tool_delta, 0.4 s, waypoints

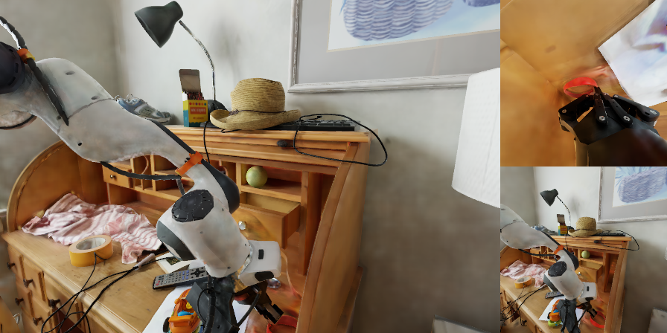R 48 431 464, 40 87 29, -59 0 81, 2. Camera 454, 0 20 98, 100 0 0

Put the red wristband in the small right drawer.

R487509460500500500498
